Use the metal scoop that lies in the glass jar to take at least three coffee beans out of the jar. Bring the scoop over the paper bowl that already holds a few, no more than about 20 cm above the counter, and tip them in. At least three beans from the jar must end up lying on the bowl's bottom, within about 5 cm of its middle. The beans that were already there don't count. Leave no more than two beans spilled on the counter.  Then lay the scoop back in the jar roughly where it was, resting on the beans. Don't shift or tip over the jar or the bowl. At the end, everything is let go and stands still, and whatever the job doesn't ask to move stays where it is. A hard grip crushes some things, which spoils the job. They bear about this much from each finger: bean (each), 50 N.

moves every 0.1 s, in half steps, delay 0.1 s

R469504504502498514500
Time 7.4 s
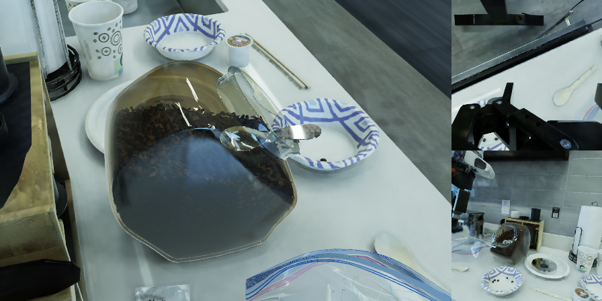C540 R568572369524597490491492401089e668475390

R438506506504496528500
R434508508504494531500
R426510512506490535500
R418512516508490539500
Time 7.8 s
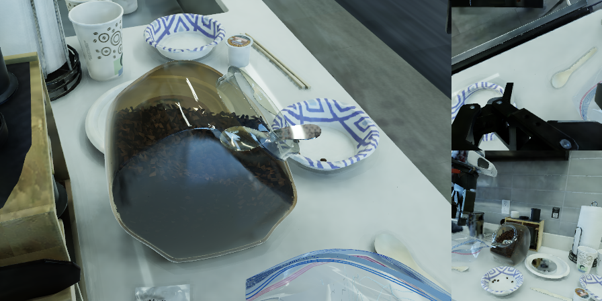C540 R561572369513599490491491401089e668475390

R428512516509490534500
R425512516510490537500
R417512518510490540500
R427510518508490536500
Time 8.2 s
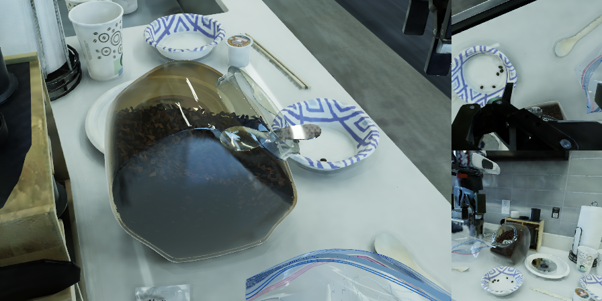C540 R549573370494600493495493400089e668475390

R426512519508490536500
R426510519510490537500
R427510518509492534500
R450508513509492524500
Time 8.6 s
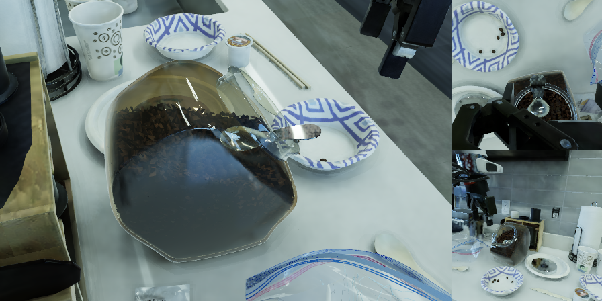C540 R537574372476597495499495400089e666474389

R457506510507494520500
R459504512507494520500
R460502513506494519500
R466504512507494518500
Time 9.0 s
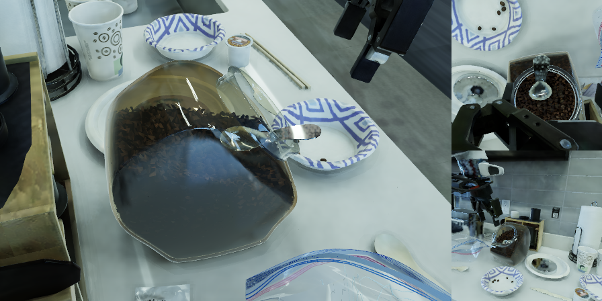C540 R530575372466594496501496400089e663474389

R472504511506496515500
R474504511505496514500
R476504509505496514500
R476502509505496514500
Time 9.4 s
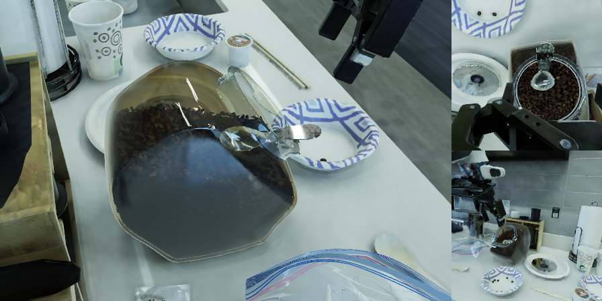C540 R527575373461592497502497400089e661474389

R478502509506496512500
R485502506506496509500
R491502506505496506500
R494500505504498505500
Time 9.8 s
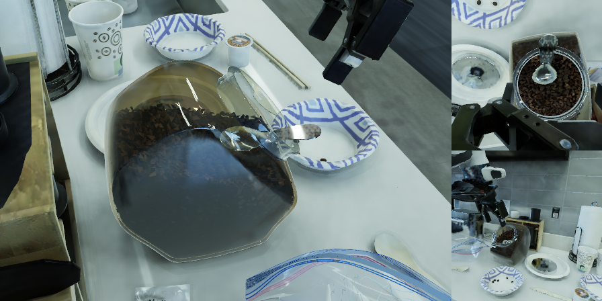C540 R524576373456590497503498400089e660474389

R495500506
R495500506
R497500508
R498500506
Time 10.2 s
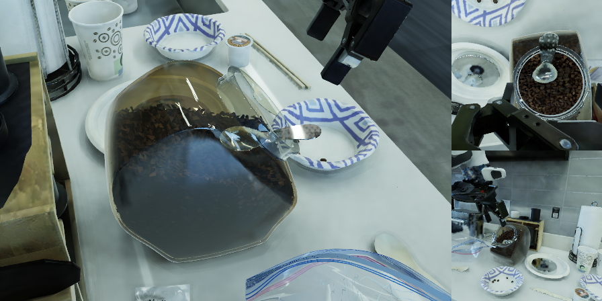C540 R523576373455589497503499400089e659474389

hold
hold
hold
hold
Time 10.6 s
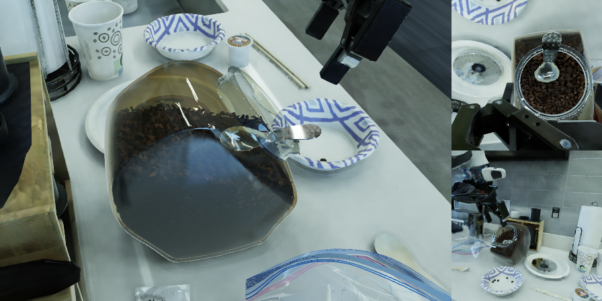C540 R523576374454589498504500400089e659474388

hold
R500530497500500500463
R501558496498498499463
R502582494498498499465
R500576493497498498475
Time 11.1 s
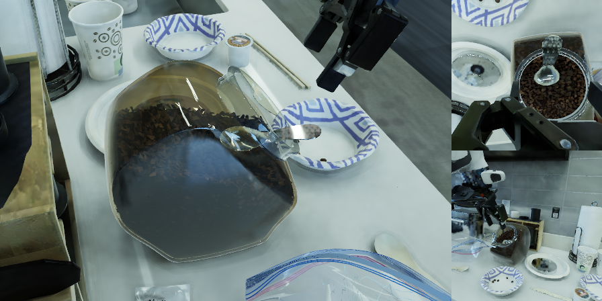C540 R524579374454589498505500400072e657474388

R498568493498498499485
R495556494498498499494
R496548495
R495542496
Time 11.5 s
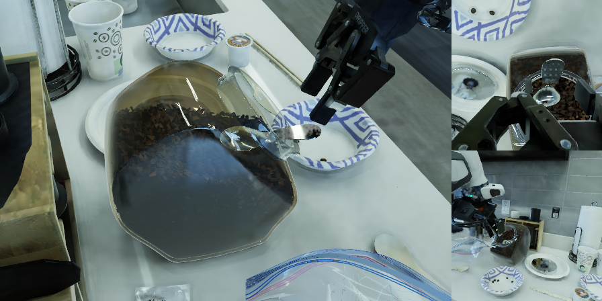C540 R524590373455589496507499400052e650474389

R497536498
R497530498
R497524498
R497522498
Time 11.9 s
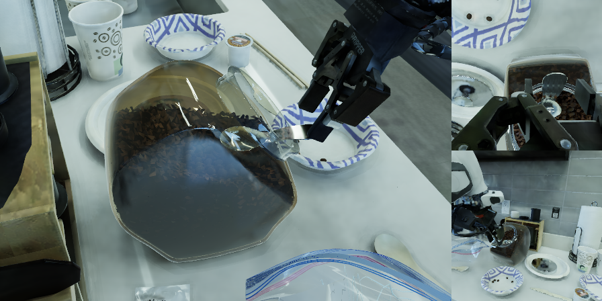C540 R524595373455589496508499400052e645475389

R498520499497502500500
R498522499
R498516499
R498512499
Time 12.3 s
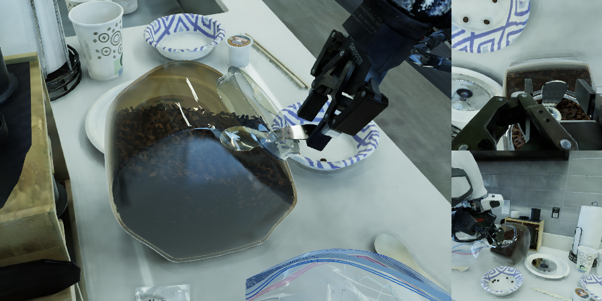C540 R524598372454589495508499400052e643475389

R498506499
hold
hold
hold
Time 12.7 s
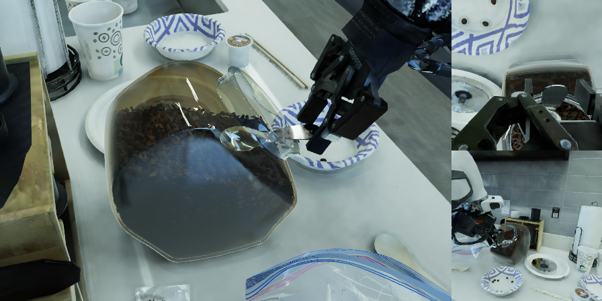C540 R524599372454589495508499400052e642475389

hold
hold
R499500502498500499460
R499500502498500499460
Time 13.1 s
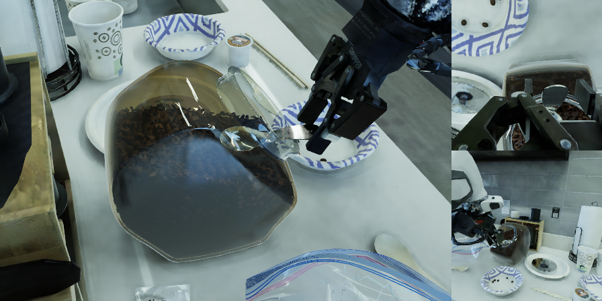C540 R524599372454589495507498400051e642475389

R497500500498500499460
R498500499500498500460
R498500499500498500469
R498500499500498500471
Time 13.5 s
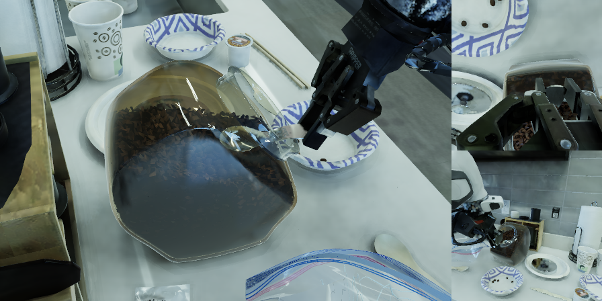C540 R524599372455589495506498400029e642475389

R498500499500498500471
R498500499500498500471
hold
hold
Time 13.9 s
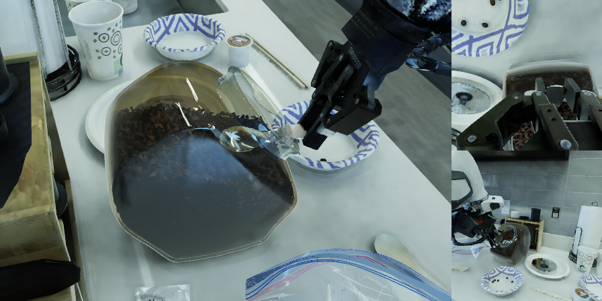C540 R524599372455589495507498400029e642475389

hold
hold
R504486498503498482490
R510472497505494466490
R510460500508492453490
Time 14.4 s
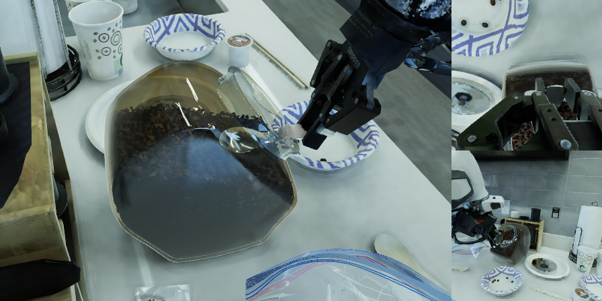C540 R524599372458591495508498400029e642475389

R510450503508490449490
R504446508508488449490
R499450512508488446490
R489468512508488446490
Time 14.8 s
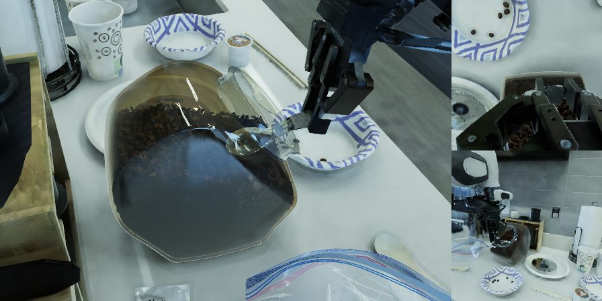C540 R525593372482598497513500401029e641476389

R474484511508488446490
R467504508507492460490
R461516506508496473490
R464518508508498486490
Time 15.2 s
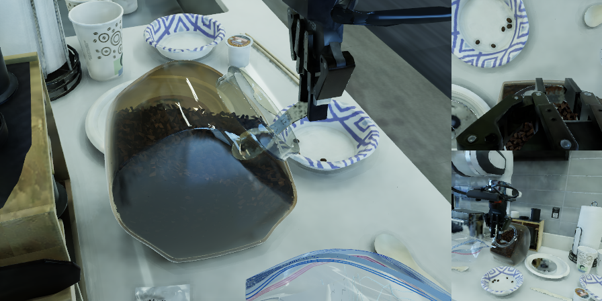C540 R523590372505600498519497402029e631478390

R470512510508500493490
R474504508507500500490
R476500509508500503490
R476502509507500510490
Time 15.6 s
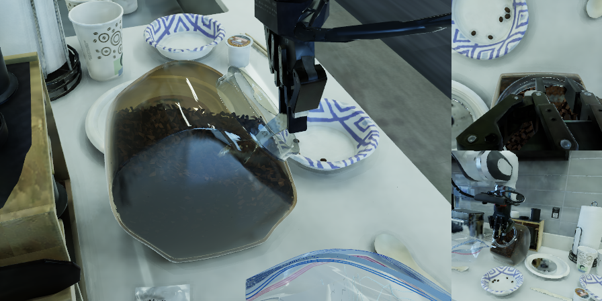C540 R519592370508600498520496402029e624481390

R470506510505502516490
R470512510505502524490
R475516514503502530490
R482516514503502530490
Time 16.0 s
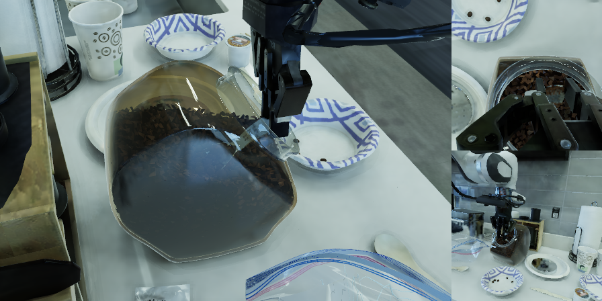C540 R513593369499600496520496402029e623481390

R488512516501502528490
R500500517502502524490
R505488516502502524490
R518476519500502527490
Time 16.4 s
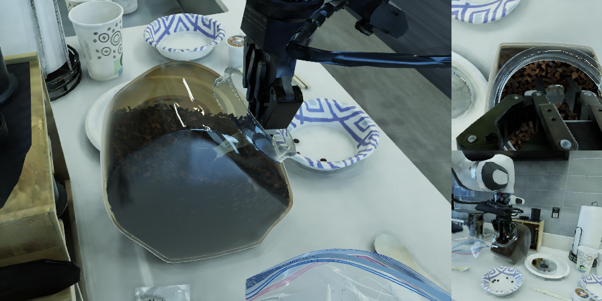C540 R509597368487599495520497402029e624481390

R530464523498502533490
R559458522497508540490
R586454522498512543490
R614454525500514530490
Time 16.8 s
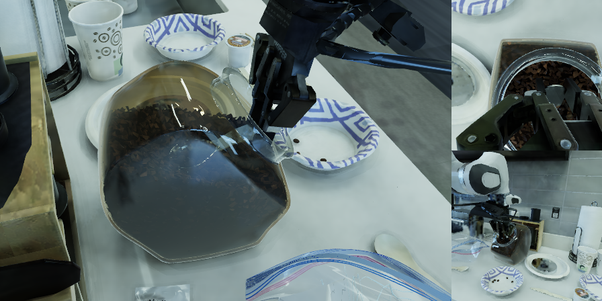C540 R509595369471595493520498402029e631478389

R632456524504514515490
R632454521507516508490
R626450519513516500490
R620452520519514492490
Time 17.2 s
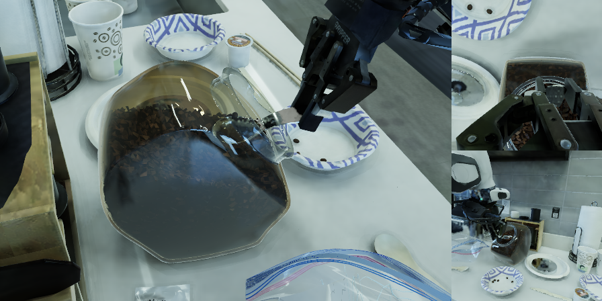C540 R523591371463593494516500401029e647475389

R611458528522512487490
R593462532522512487490
R578468536522510487490
R565474536521510488490
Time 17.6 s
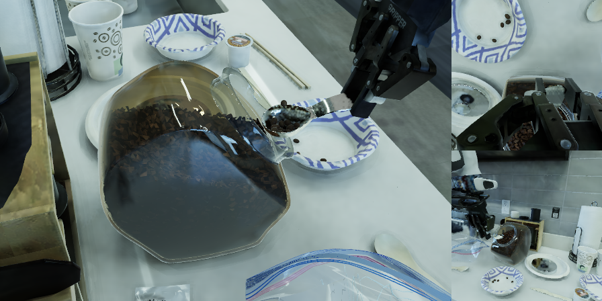C540 R535587371469595500514505401029e660474387

R555480536520508490490
R546482535519508492490
R540484533519508492490
R536484532518508493490
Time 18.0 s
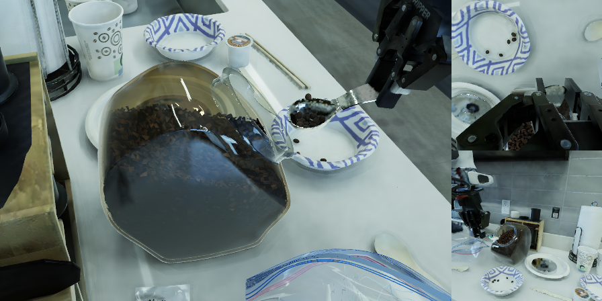C540 R543584372476597506515510402029e666475387

R533482530518510493490
R530480530518510493490
R526480529516510495490
R518480529514508498490
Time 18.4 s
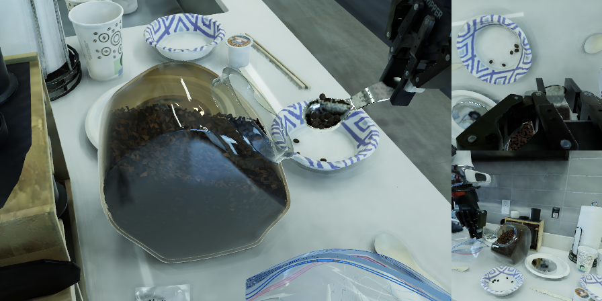C540 R547584373480598509516512402029e668475386

R511482528513508500490
R510484527512508501490
R510486527512508501490
R510486527512508501490
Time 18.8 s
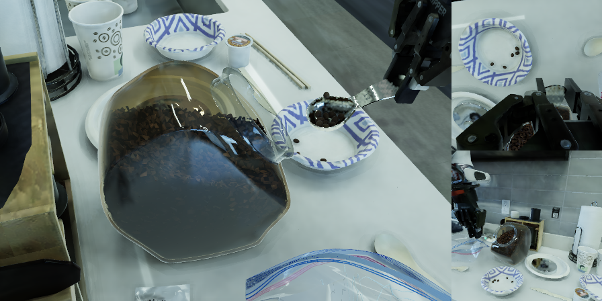C540 R547583373481598510516513402029e669475386

R508486523510508503490
R505490514506506502490
R504496505
hold
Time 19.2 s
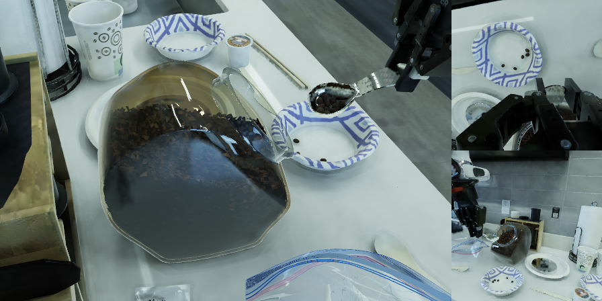C540 R548581376481597515513518402029e671475385

R502504501
R502504501
R502504501
R501504498
R501504498
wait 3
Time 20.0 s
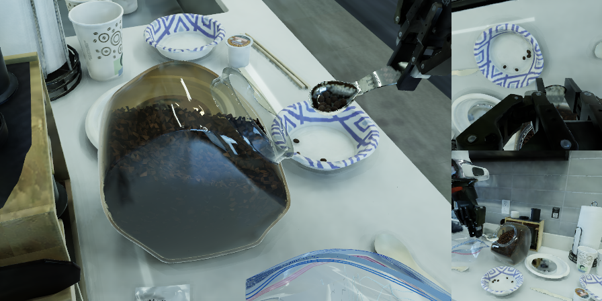C540 R549582377481597516512518402029e671475385

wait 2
R504514525506498492490
R509528552509496484490
R512534561512494481490
R510540573512492477490
R510544580514490475490
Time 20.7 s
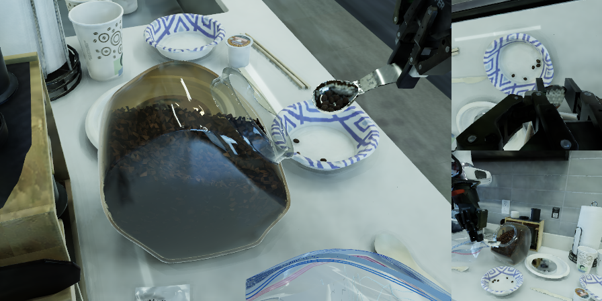C540 R551585383486597520514522403029e669475385

R507538570512490477490
R506538572514488475490
R503536570516488475490
R499532564516488475490
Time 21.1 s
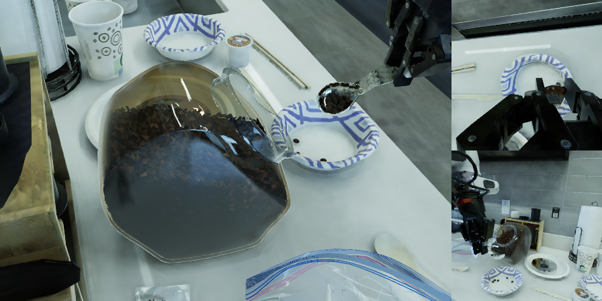C540 R554591394495596528519528406029e664474385

R494522545510490480490
R489520534516486479490
R487518530525480476490
R487512520520482480490
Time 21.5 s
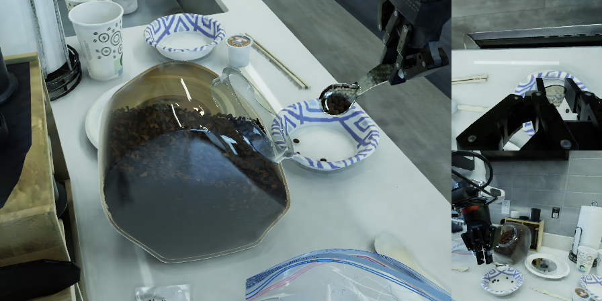C540 R555595401502593537527535410029e657474386

R481512508524482481490
R480508503530480480490
R477506500537476480490
R476508495540474480490
